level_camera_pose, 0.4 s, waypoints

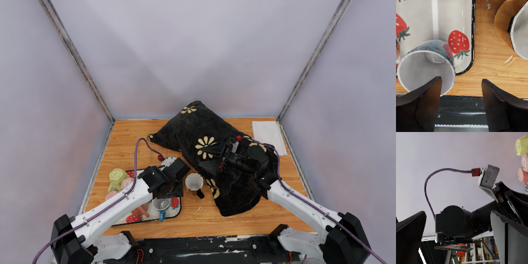R 25 575 335, -90 2 43, -7 98 -18, 80. L -105 743 253, -2 93 37, 99 -2 10, 52. Camera 891, 1 79 62, 100 -1 0
R506644334410502543493598482080 L474686313498593537599498510052

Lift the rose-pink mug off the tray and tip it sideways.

L459681310495598519592497540082
